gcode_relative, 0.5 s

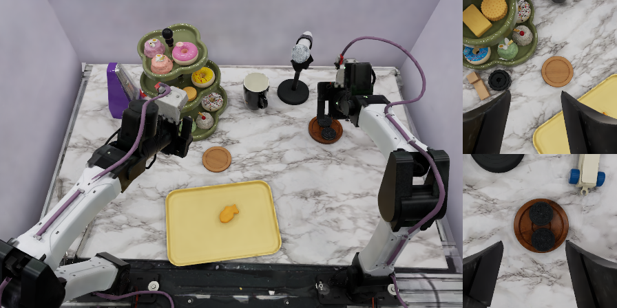R 477 -276 131, 71 4 -71, 5 -100 0, 75. L 333 150 219, 78 -38 -49, -44 -90 0, 60. Camera -165 16 955, 51 0 -86, 1 -100 0

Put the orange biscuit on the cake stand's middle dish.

T2 G91 G1 X-32.0 Y-26.2 Z-34.2 A1.0 B1.9 C-4.5 S51.6
